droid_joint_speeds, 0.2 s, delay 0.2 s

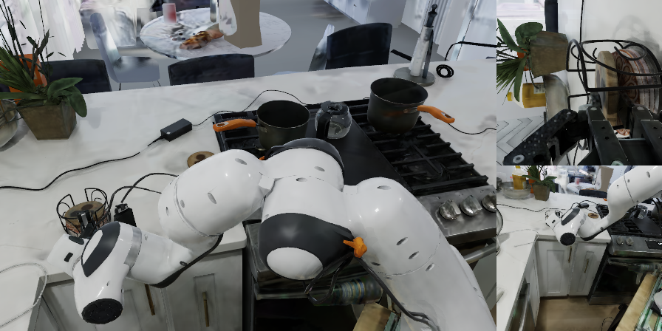R joints 28 36 -8 -97 -107 129 48, 793 144 58, 84 -49 -22, -19 11 -98, 18. Camera 75 481 767, 44 -65 -62, -82 -57 1

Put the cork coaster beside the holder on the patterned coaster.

[0.10, -0.24, 0.02, -0.26, 0.07, -0.09, -0.03, 0.78]
